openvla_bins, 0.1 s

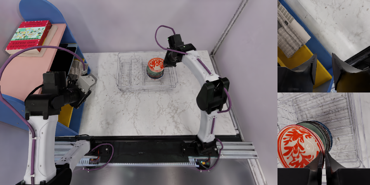R 170 -178 888, -10 -8 99, 94 33 12, 5. L -271 22 659, 20 -14 97, 72 69 -5, 29. Camera 858, -3 -50 -87

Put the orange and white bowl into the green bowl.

128 131 133 129 127 128 0 128 128 128 128 128 128 89
